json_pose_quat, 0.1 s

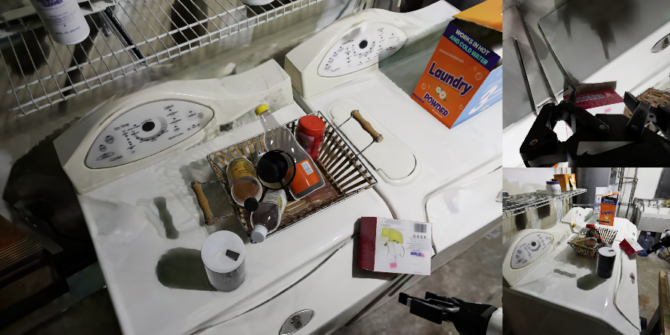R 254 -217 -9, 66 27 -70, 17 85 49, 83. Camera 197 179 773, 53 -20 -83, -36 -93 0
{"arm": {"position": [0.254, -0.217, -0.009], "rotation": [0.324, 0.171, 0.906, 0.211], "gripper": 0.083}}

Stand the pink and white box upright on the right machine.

{"arm": {"position": [0.273, -0.216, -0.020], "rotation": [0.323, 0.170, 0.907, 0.211], "gripper": 0.084}}
